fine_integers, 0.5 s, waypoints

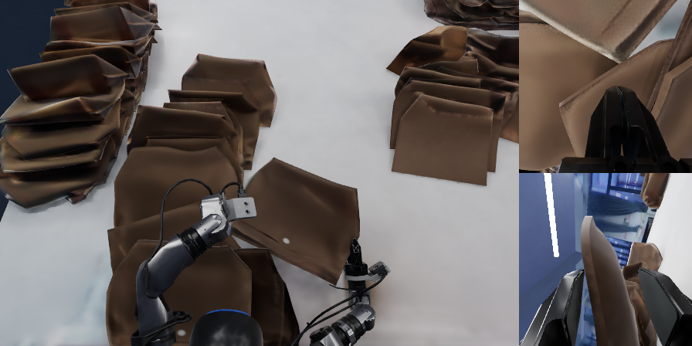R 331 -310 138, 93 7 36, 37 -10 -92, 43. L 356 49 213, 19 -8 -98, -96 -21 -17, 0. Camera 48 -31 1028, 49 -1 -87, 2 -100 2
33124,-31008,13844,-10278,8333,-14051,4305,35619,4905,21280,-23822,19307,-3061,0

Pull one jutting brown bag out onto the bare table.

33134,-31002,13854,-10275,8330,-14051,1360,22386,-4010,16238,-19712,23806,551,0
